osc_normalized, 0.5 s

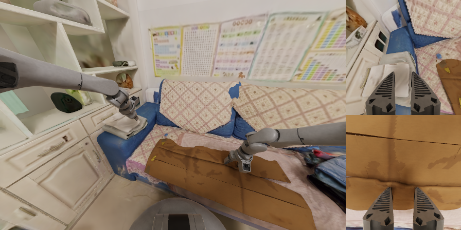R 484 -406 28, 29 -8 -95, 25 97 0, 79. L 704 337 299, 65 17 -74, -27 -86 -43, 59. Base. Camera 39 24 705, 87 0 -50, 0 -100 0

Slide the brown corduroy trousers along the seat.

[0.116, -0.027, -0.006, 0.005, 0.007, 0.044, -0.34, 0.000, 0.000, 0.000, 0.000, 0.000, 0.000, 0.00, 0.000, 0.000, 0.000]
